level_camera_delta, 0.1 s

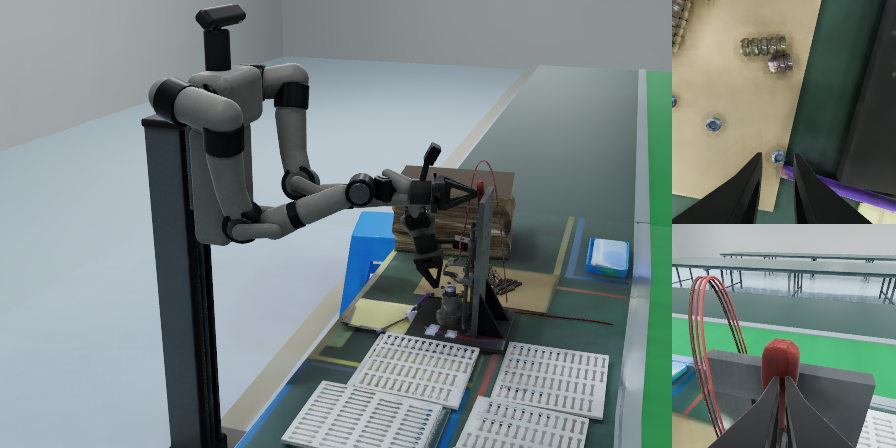R 297 532 1649, 100 0 -9, -9 -1 -100, 4. L 252 828 1836, 26 96 -5, -17 0 -99, 19. Base. Camera 868, 0 34 94, 100 0 0

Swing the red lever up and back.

R505499498500500500501 L500504496499500500501
